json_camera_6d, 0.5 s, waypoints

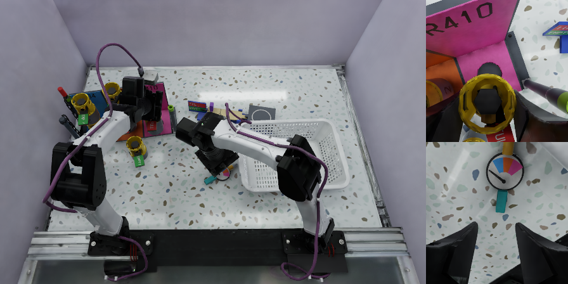R -3 81 950, 21 31 93, 60 71 -37, 47. L -220 -111 1032, 13 -28 95, 99 15 -9, 56. Camera 967, 0 -49 -87
{"right": {"position": [-0.003, 0.081, 0.950], "rotation": [0.770, -0.637, 0.039, 0.604, 0.707, -0.368], "gripper": 0.047}, "left": {"position": [-0.220, -0.111, 1.032], "rotation": [0.116, -0.947, -0.299, 0.985, 0.148, -0.088], "gripper": 0.056}}

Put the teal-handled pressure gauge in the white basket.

{"right": {"position": [-0.004, 0.102, 0.972], "rotation": [0.755, -0.655, -0.018, 0.600, 0.702, -0.384], "gripper": 0.047}, "left": {"position": [-0.219, -0.138, 1.028], "rotation": [0.089, -0.915, -0.394, 0.989, 0.127, -0.071], "gripper": 0.042}}
